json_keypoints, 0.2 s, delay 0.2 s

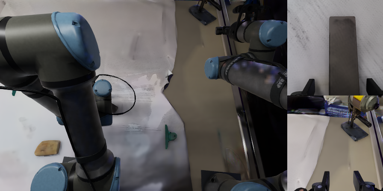R 699 -292 329, 75 14 -64, 18 -98 0, 40. L 401 317 15, 16 32 -93, 89 -45 0, 80. Camera 77 21 897, 40 4 -92, 9 -100 -1
{"right": {"points": [608.7, -308.6, 406.3, 693.9, -262.7, 329.3, 704.7, -321.6, 329.4]}, "left": {"points": [381.2, 279.0, 127.3, 445.6, 294.7, 15.4, 356.1, 340.0, 15.2]}}

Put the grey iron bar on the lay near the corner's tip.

{"right": {"points": [608.7, -308.4, 406.3, 693.9, -262.5, 329.3, 704.7, -321.8, 329.5]}, "left": {"points": [382.0, 279.0, 128.0, 427.5, 304.4, 16.2, 376.2, 330.4, 16.0]}}
